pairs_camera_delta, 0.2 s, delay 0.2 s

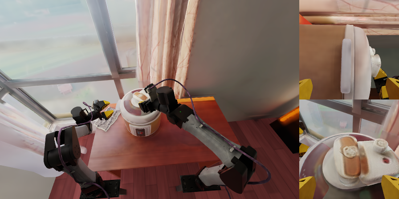R -16 -1 653, -59 -25 77, 75 -51 41, 71. L -262 53 778, 83 -44 35, -3 -66 -75, 80. Camera 835, -2 -63 -77

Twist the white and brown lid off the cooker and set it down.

R: position x=-4 y=-5 z=-1 rotation rx=+1.5 ry=-1.3 rz=-0.2 grip=-1 | L: position x=+3 y=+2 z=-1 rotation rx=+1.0 ry=+0.9 rz=+1.1 grip=-1
